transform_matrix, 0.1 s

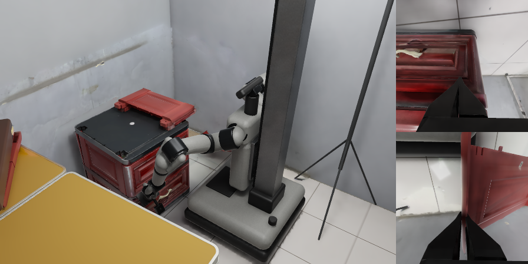R 141 -373 220, 12 3 -99, 99 -3 12, 6. L 346 378 210, 54 -7 -84, 10 99 -2, 0. Camera -600 1236 1483, 48 -67 -56, -82 -58 0
right matrix: 0.029 0.993 0.117 0.141 0.999 -0.033 0.032 -0.373 0.035 0.116 -0.993 0.220; gripper: 0.006
left matrix: -0.836 0.100 0.540 0.346 0.073 0.995 -0.071 0.378 -0.544 -0.020 -0.839 0.210; gripper: 0.000

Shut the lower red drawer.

right matrix: 0.053 0.981 0.187 0.205 0.998 -0.061 0.034 -0.358 0.044 0.185 -0.982 0.262; gripper: 0.000
left matrix: -0.824 0.093 0.558 0.353 0.070 0.996 -0.062 0.380 -0.562 -0.013 -0.827 0.213
